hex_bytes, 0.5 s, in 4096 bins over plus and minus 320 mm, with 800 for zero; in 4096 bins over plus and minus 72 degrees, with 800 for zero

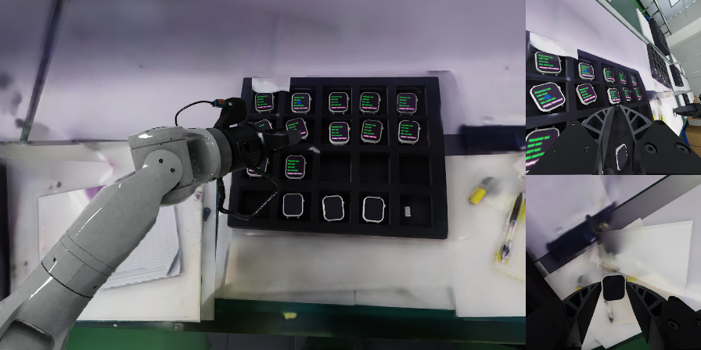R 370 768 176, 0 100 0, 87 0 -50, 37. L -48 753 272, 67 65 37, 73 -66 -16, 17. Camera 846, -13 96 26, 99 14 0

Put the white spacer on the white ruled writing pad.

800800800800800800A92693B5CAA181F69B6DFCFC
